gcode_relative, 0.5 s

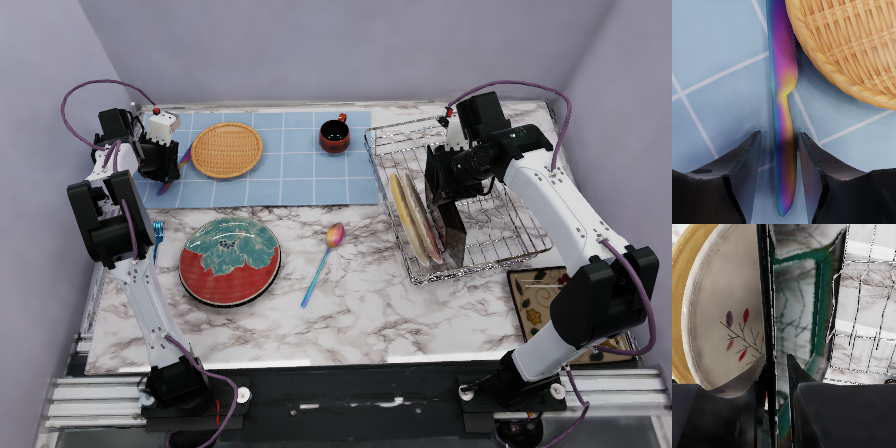R 337 -172 194, 40 28 -87, 22 -95 -20, 14. L 538 437 19, 61 -27 -75, -40 -92 0, 32. Camera -166 43 953, 50 -1 -86, -1 -100 1

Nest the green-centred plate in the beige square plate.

T1 G91 G1 X0.1 Y0.2 Z-0.5 A0.0 B0.0 C0.0 S0.0
T2 G91 G1 X-0.6 Y1.0 Z0.9 A0.2 B0.1 C0.2 S13.2
